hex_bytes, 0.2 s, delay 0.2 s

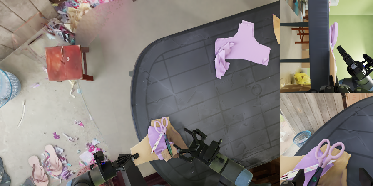R 385 897 -267, -69 56 46, 67 25 70, 88. L 201 951 -360, 92 1 40, 1 -100 0, 3. Camera 956, 22 97 -7, 97 -22 0

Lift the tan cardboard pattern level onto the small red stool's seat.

84381E7D58008008000008038408097E07FC808FFF
